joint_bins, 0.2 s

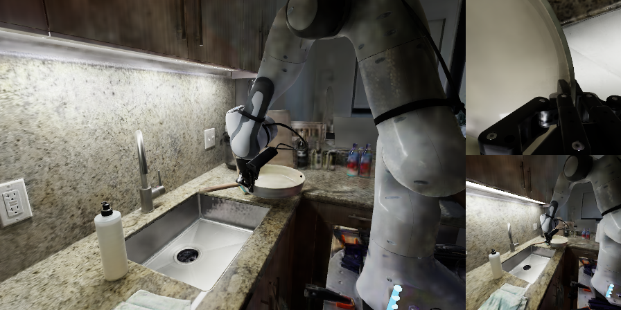R joints 3 18 -32 -134 -16 154 6, 447 -303 100, -7 -29 -95, 31 90 -30, 7. Camera 125 546 476, 42 -87 -25, -90 -43 -2

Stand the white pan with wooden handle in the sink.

138 129 137 133 129 122 136 1
